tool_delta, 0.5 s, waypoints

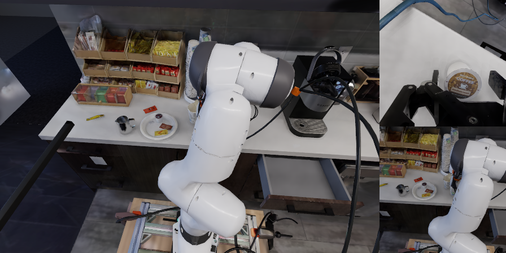R 169 815 660, 0 100 0, -92 0 -40, 74. Camera 852, 0 74 67, 100 0 0

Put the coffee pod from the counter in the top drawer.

R492496507500499501456
